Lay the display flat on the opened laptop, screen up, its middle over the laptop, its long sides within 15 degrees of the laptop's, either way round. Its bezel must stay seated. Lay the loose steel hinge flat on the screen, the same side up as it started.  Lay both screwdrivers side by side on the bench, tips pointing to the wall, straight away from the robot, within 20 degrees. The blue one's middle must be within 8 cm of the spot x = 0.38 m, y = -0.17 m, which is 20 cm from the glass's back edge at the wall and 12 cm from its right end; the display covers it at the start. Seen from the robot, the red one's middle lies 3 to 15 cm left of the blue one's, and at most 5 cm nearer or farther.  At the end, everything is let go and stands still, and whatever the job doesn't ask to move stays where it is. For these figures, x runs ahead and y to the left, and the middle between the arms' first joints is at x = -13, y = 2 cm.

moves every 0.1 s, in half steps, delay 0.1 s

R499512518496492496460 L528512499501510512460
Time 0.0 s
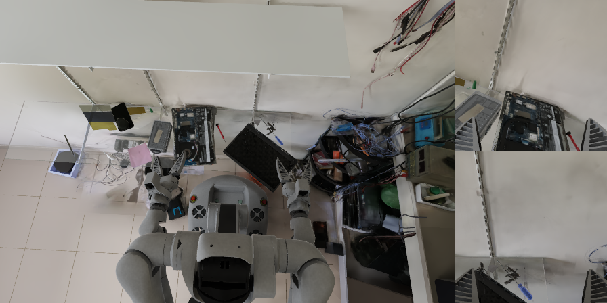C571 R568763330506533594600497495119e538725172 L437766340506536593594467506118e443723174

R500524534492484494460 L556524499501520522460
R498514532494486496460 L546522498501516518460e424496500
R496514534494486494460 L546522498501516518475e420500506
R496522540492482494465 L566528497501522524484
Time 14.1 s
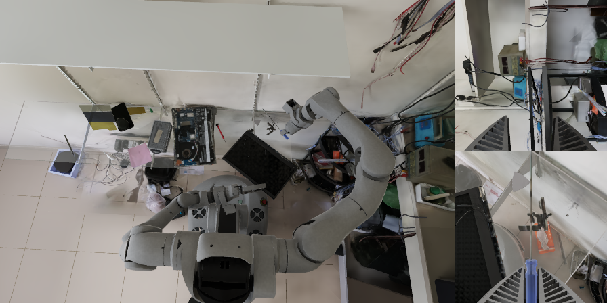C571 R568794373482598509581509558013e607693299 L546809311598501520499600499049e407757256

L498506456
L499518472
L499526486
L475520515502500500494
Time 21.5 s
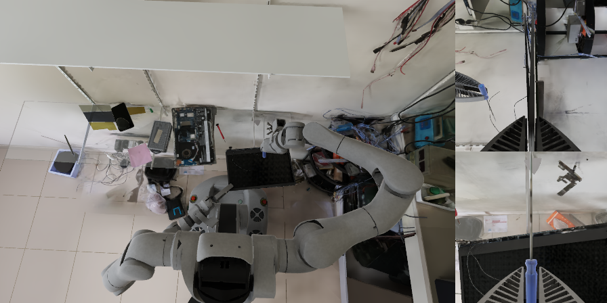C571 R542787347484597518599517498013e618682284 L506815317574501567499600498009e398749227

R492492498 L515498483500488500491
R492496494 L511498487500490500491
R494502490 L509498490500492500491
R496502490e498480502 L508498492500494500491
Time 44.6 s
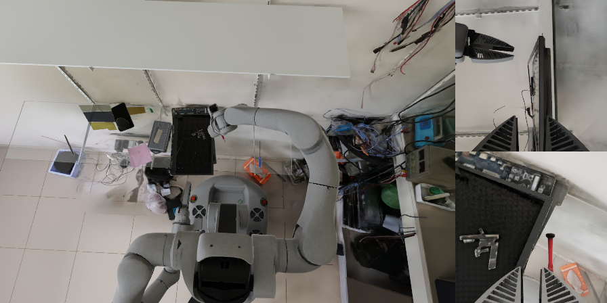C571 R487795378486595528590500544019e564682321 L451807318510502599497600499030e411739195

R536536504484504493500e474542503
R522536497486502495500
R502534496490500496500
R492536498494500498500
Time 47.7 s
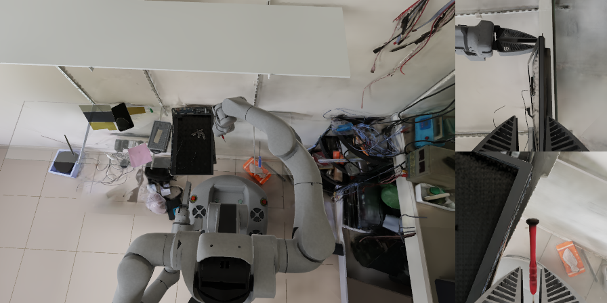C571 R491813380493598516591500541019e551699320 L451807318510502599497600499030e411739195

R504512500
R504512500
R506512500
R506510500
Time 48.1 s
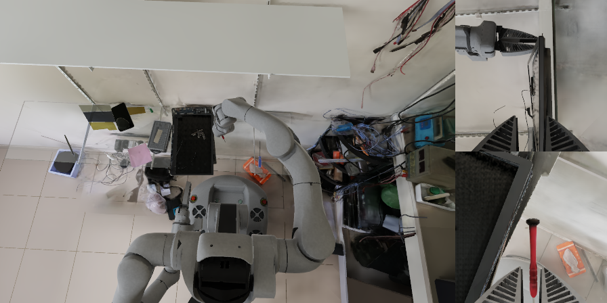C571 R491815380493598516591500541019e550700319 L451807318510502599497600499030e411739195

R504506500
R504506500
R504506500
R506506500
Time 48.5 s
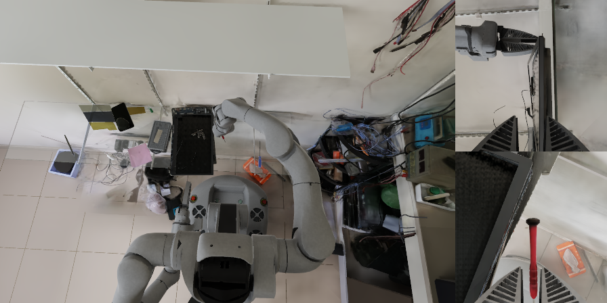C571 R491815381493598516591500541019e549701319 L451807318510502599497600499030e411739195

R506506500
R502506500
R502506500
R502504500
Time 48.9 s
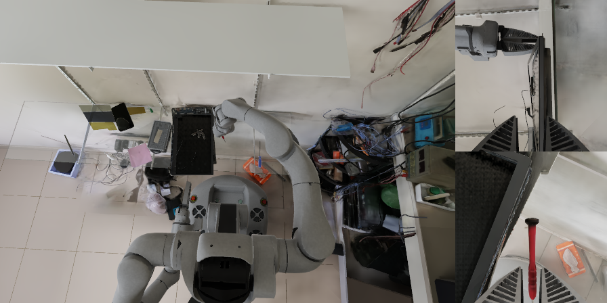C571 R491816381493598516591500541019e549701319 L451807318510502599497600499030e411739195

R504504500
R504504500
R502504500
R500504500
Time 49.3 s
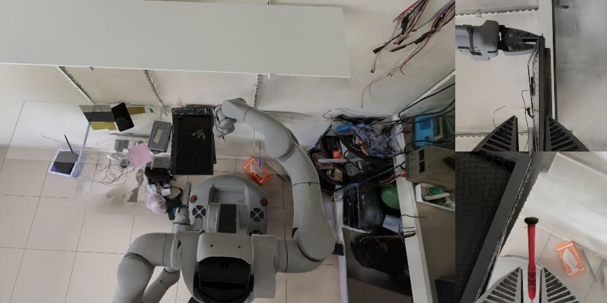C571 R491816380493598516591500542019e549701319 L451807318510502599497600499030e411739195

hold
R500504500
R500500500
hold
R500498500
R500496500
R500496500
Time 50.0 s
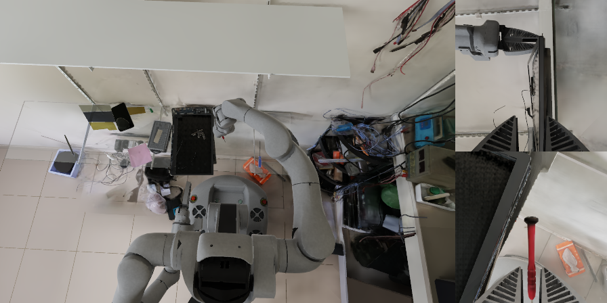C571 R491816380493598516591500542019e549701319 L451807318510502599497600499030e411739195

R502496500
R502496500
R500496502
R500496502500500500481
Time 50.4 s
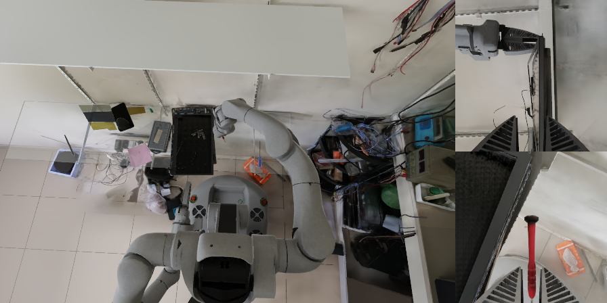C571 R491816380493598516591500542019e549701319 L451807318510502599497600499030e411739195

R500496502500500500481
R498496502500500500493
R498496502500500500493
R498498502500500500493
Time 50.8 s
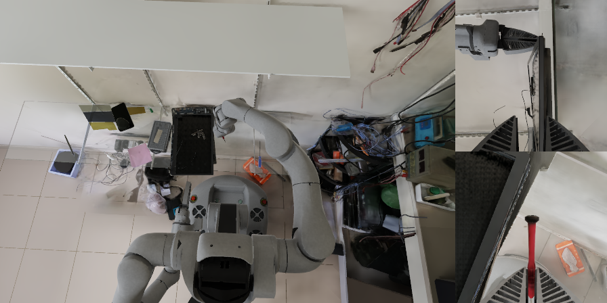C571 R492816380493599516591499542008e549701319 L451807318510502599497600499030e411739195

R500484500
R500472498
R502454500
R504444500
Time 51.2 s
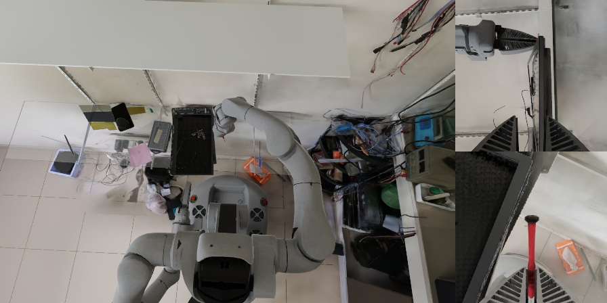C571 R491813379493599515591500542008e551698320 L451807318510502599497600499030e411739195

R504430502
R504420502
R504448504e520478503
R504480506e512500499
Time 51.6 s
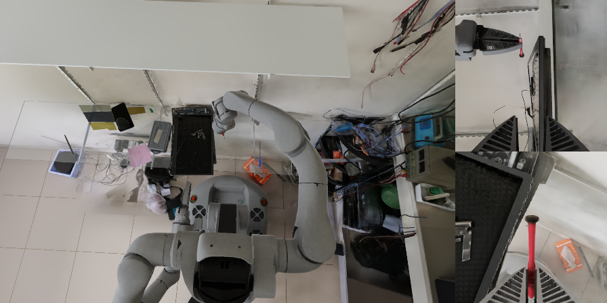C571 R491798379493598516591500542008e555690321 L451807318510502599497600499030e411739195

R508504500
R504506496
R502504496
R502504498
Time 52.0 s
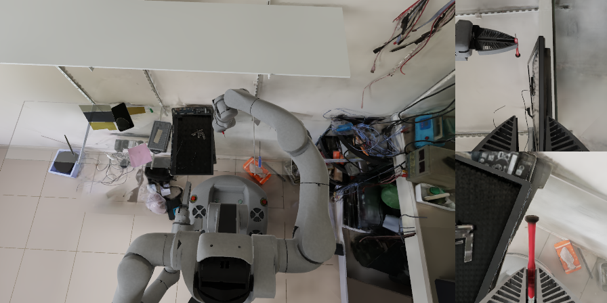C571 R492798379493598516591500542008e555690321 L451807318510502599497600499030e411739195

hold
hold
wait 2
R508500496500484500493
R514500491502468500493
